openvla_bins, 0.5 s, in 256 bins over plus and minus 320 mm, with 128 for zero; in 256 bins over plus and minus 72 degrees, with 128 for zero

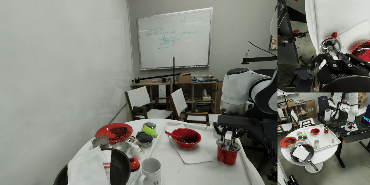R 424 229 638, 13 92 36, -89 -5 44, 26. Camera 512, -7 -97 -24

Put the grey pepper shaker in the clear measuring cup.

111 127 98 125 128 130 116
